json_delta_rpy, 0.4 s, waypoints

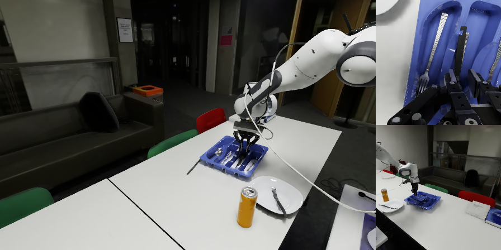R 592 -116 116, 2 0 -100, 93 36 2, 21. Camera 201 752 634, 62 -68 -39, -74 -68 1

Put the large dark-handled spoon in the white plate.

{"arm": {"position": {"x": 17.9, "y": -20.6, "z": -32.2}, "rotation": {"roll": -0.6, "pitch": 0.8, "yaw": -1.1}, "grip": 0.39}}
